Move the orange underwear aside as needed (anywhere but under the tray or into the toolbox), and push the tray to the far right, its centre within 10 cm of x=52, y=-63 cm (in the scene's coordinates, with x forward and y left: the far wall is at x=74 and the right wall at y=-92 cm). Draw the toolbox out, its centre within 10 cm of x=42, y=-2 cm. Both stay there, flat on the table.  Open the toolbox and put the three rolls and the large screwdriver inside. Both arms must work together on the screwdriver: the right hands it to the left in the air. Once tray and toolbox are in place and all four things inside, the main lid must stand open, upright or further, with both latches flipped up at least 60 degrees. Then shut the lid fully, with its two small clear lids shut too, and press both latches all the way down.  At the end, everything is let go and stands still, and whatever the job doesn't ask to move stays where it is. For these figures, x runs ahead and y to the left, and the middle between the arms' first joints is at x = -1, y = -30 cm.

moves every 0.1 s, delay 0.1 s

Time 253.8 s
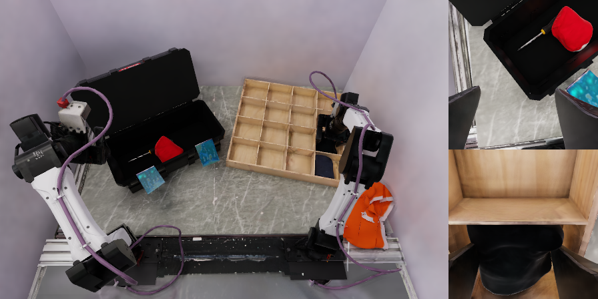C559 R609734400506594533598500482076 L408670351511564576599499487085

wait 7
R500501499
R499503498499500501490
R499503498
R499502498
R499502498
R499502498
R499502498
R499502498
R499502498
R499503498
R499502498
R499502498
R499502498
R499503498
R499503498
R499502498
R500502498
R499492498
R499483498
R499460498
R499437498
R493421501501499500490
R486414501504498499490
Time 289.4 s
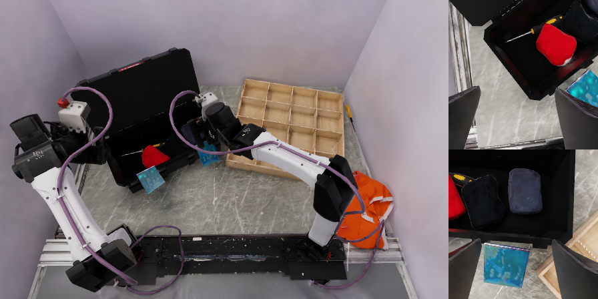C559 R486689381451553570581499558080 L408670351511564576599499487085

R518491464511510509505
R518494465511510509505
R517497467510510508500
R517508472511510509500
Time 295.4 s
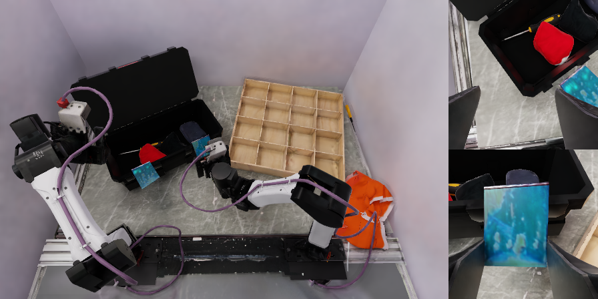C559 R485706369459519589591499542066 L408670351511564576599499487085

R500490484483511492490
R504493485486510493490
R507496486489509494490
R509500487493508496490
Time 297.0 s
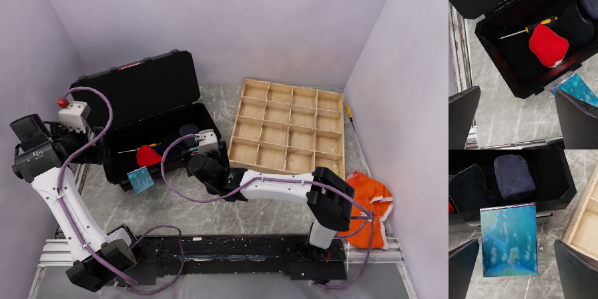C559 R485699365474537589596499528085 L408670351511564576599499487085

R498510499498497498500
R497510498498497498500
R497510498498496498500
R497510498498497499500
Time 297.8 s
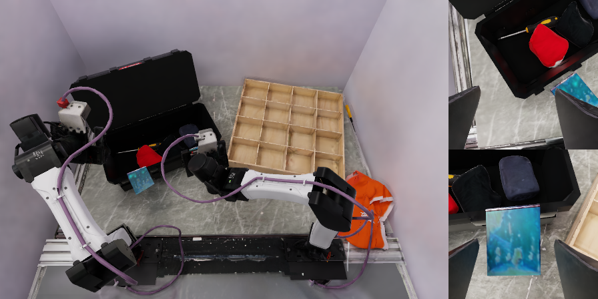C559 R483700365471538588595499532085 L408670351511564576599499487085

R502508499
R502507500
R501503500
hold
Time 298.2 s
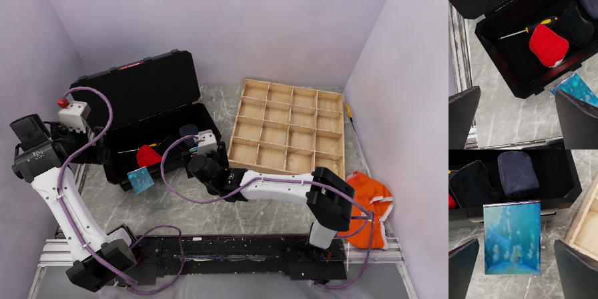C559 R484702364472539588595498532085 L408670351511564576599499487085

hold
hold
R500501500503500501500 L500499504500498498500
R500502499505500502500 L501498508501495496500
R499504499512499505500 L503497517501489491500
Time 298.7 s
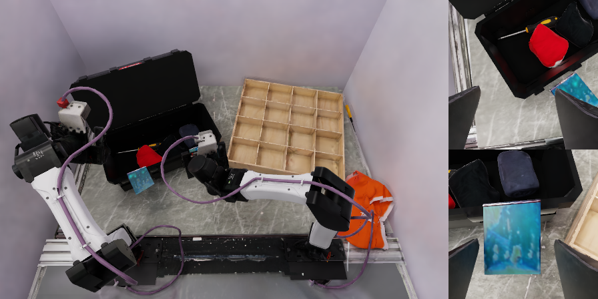C559 R484703364471539588595498532085 L408670351511564576599498487085

R498502499518499508500 L503495526501484487500
R495499498523498510500 L502495532501480484500
R492495497525498512500 L499494535501476483500
R490488499523498512500 L497492536502474483500
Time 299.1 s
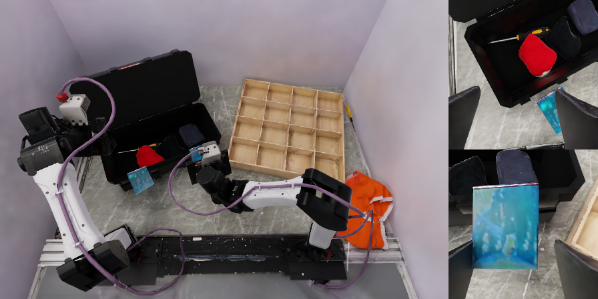C559 R485710363468527591594496534086 L412669357511564576599486498085

R490480500520499513500 L497489537503473483500
R491473501515500512500 L497487538503472483500
R494473500510500510500 L497484538504472483500
R496479499506500506500 L497482539505472484500
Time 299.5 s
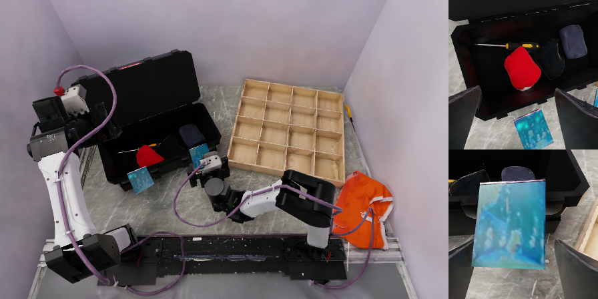C559 R483709364465509593594498535086 L414670367505565576592467522085

R497487498503500503500 L497481538505472484500
R498491497 L497481538505472484500
R498493497 L497481538505472484500
R498493497502500501460 L497482538506473484500
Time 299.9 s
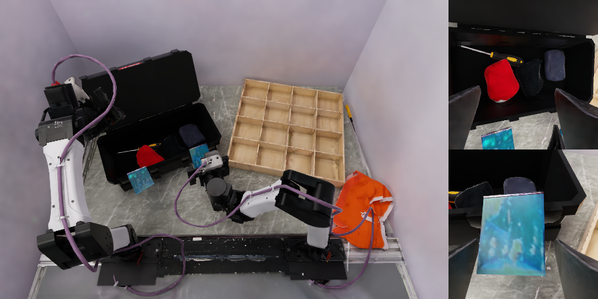C559 R483707364466507594594499535086 L416668375499565576580455539085

R498494498501500501460 L497482538506473483500
R499494499498500500470 L498482538506473483500
R499493501495500498480 L498482538506473483500
R499490501488501495480 L499482538505473484500
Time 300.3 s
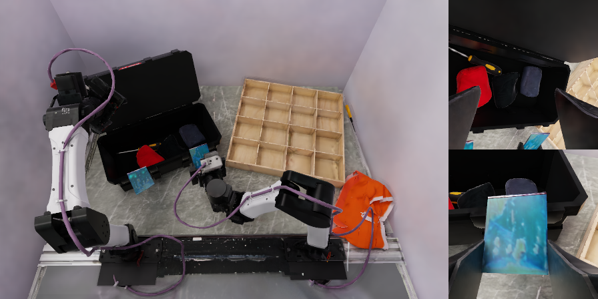C559 R483707363465506593594499535066 L418667385494566575561443555085

R498488502481501492480 L499483537505473484500
R498486503477501490490 L498483536505472484500
R498487504475501489490 L498487533504472483500
R501494502477501490490 L498488532503473483500
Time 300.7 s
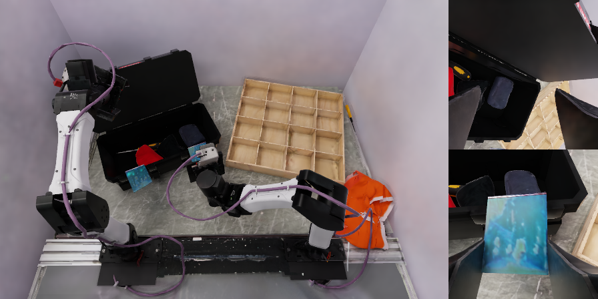C559 R482703364468521592594499533066 L420664396488565575537433564085

R503501498479500491490 L498490531502473483500
R506508497484500494490 L499491530501473483500
R507510497489500495490 L500493528500473482500
R505509498492499497490 L499496528499474483500
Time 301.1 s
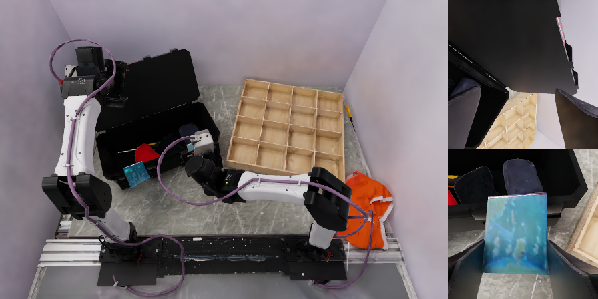C559 R481700364471537588595498532066 L423660409483567573507427568085

R503506499494499498490 L497500528499475484500
R502502501496499498490 L493510526498480489500
R501500502497499499490 L490517522498485493500
R500498503 L489519517498490497500
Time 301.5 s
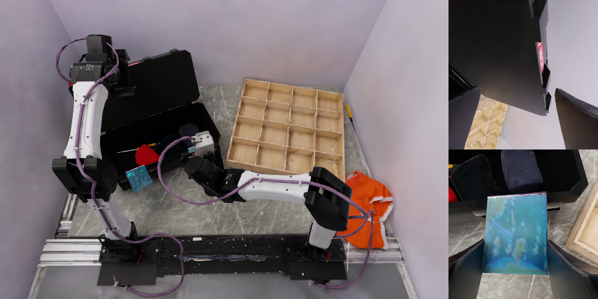C559 R482702363471541587595498532066 L423661417481569569486428568085

R499497503 L489514515500492499500
R499496503 L490508515501494500500
R499496502 L490506515502495501500
R498496502 L490506514502496502500
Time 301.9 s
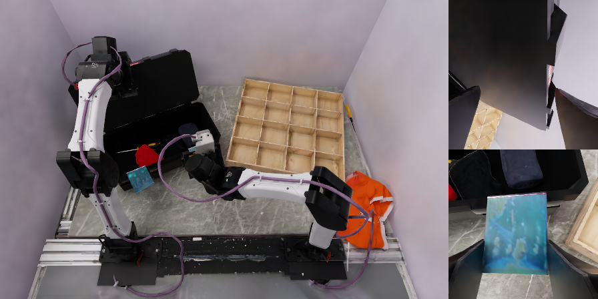C559 R482703363471543585594498533066 L423667421481572566480431570085

R498496501 L490503513503496503500
R498496501 L490501512503497503500
R499496501 L490503512503497503500
R499496501 L489506512502497503500
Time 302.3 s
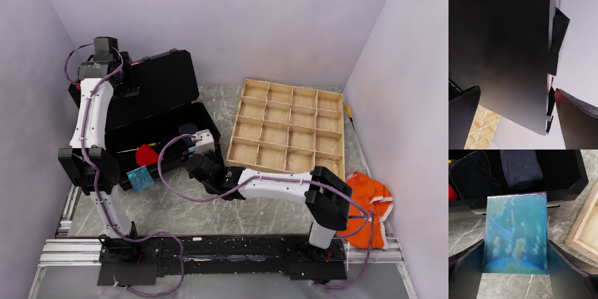C559 R482703363471543585594498533066 L423668423481572567480430569085

R499496501501500500519 L489505510501497503500
R499496501501500500519 L489505508501497503500
R499497501501500501517 L490504506500497503500
R501502500 L490502505501497503500
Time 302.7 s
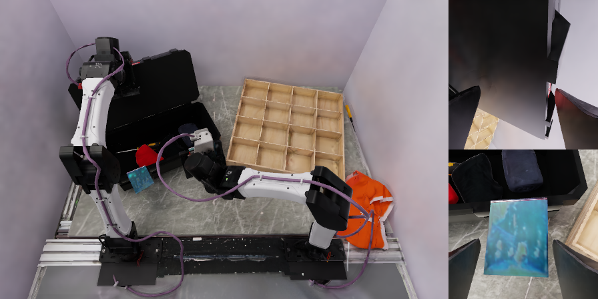C559 R481701364470542586594497535083 L423669425481572567480430569085

R503506498 L490501504501497503500
R504507498 L490501504501497503500
R504507498 L490501503501497502500
R504507498 L492502502500497502500
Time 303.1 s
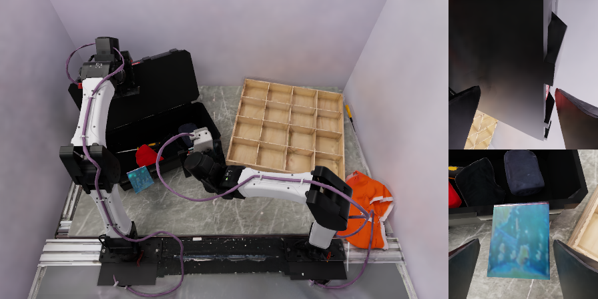C559 R481700364469541586594497535083 L422669426480571568480429568085

R504507498 L494502501
R504507498 L498502500
R503504499
R502502500
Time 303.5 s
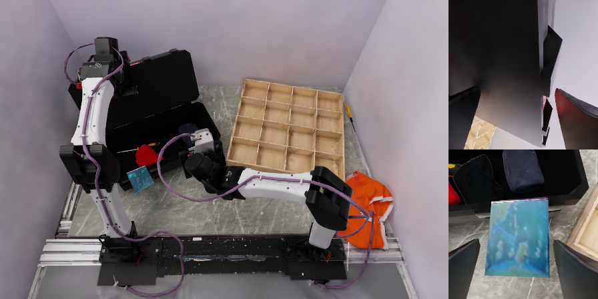C559 R482702364470542586594498534083 L420670426477570567479429567085

hold
hold
R501500499503500500500
R501500498505500501500
R501500498507499502500
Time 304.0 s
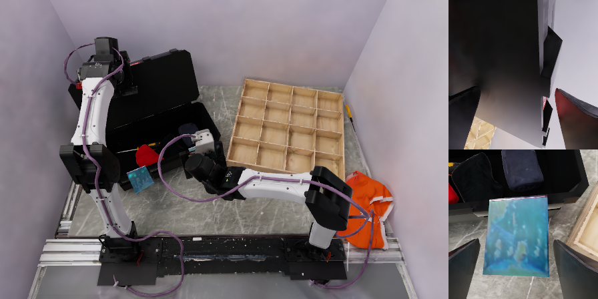C559 R482703364471542586594498533083 L420670426477570567479429567085

R500495499509499504500
R496490499508498504500
R494487498507498504500
R492486498505498503500
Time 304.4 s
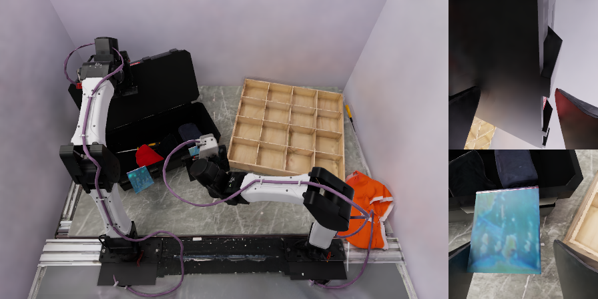C559 R484705364471537588595498532083 L420670426477570567479429567085

R494489497504498501500
R495492497503498500500
R496493497502498500500
R496494497502498500461
